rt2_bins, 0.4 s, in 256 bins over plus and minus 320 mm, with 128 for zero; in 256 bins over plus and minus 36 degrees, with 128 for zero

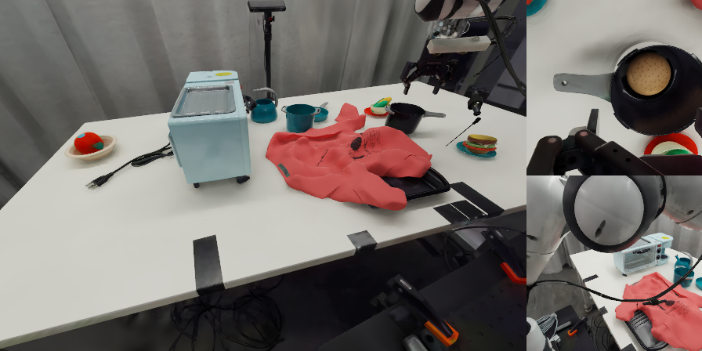R 628 -401 136, 1 -4 -100, 54 84 -3, 89. Camera 138 385 399, 73 -28 -62, -39 -92 -4

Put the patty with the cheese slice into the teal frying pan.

0 99 110 121 104 111 109 0
